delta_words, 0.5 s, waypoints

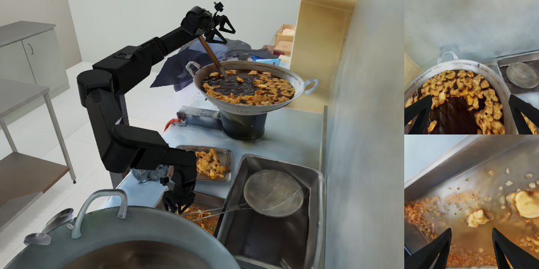R -101 854 736, -25 95 -19, 68 31 66, 53. L 113 369 1281, 85 43 -31, -41 17 -89, 99. Camera 924, 0 56 83, 100 0 0

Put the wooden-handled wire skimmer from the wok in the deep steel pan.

R open 1 L left 78 up 56 away 85 tipaway 4 cw 2 tipright 8 close 35
